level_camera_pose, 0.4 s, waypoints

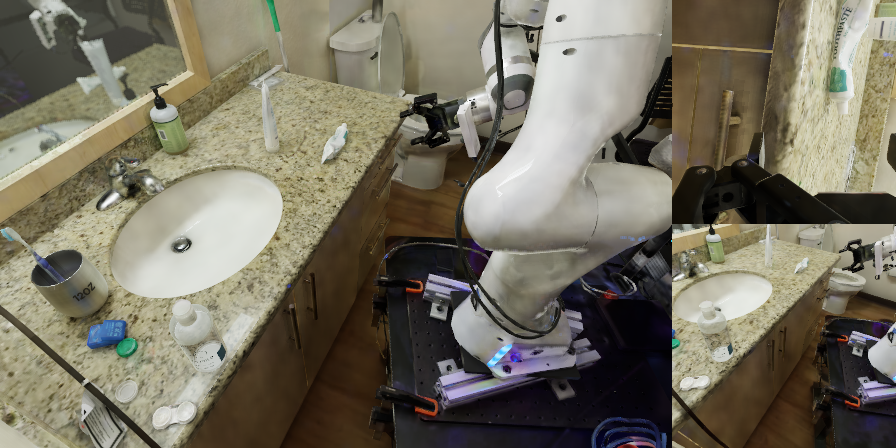R 190 560 881, -88 44 16, -44 -90 5, 88. Camera 608, 0 73 68, 100 0 0
R547640470412544516456410505088

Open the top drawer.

R570649480416534541469406515088
